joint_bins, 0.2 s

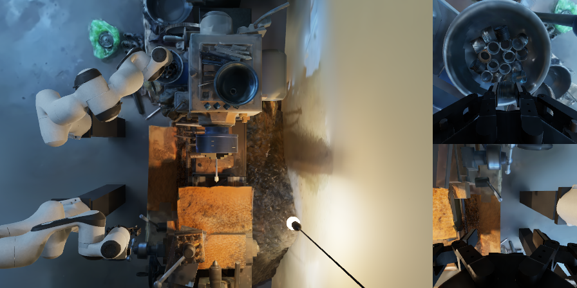R joints -1 -39 -1 -154 0 111 45, 321 -253 309, -5 1 -100, -100 1 5, 85. L joints 10 42 21 -119 -23 163 144, 475 603 -24, 2 16 -99, -63 77 11, 24. Camera 689 141 1981, 3 0 -100, 100 1 3

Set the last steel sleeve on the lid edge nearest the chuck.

128 128 128 128 128 128 128 255 132 124 125 127 138 128 121 1
